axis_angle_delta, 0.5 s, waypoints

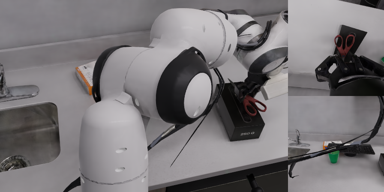R 415 -515 112, 19 1 -98, -13 99 -2, 37. Camera -194 11 874, 66 -19 -72, -27 -96 1

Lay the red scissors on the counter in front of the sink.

position: -0.1 0.0 1.2; rotation: 0.48 0.62 -0.63 1.7; gripper: 0.0
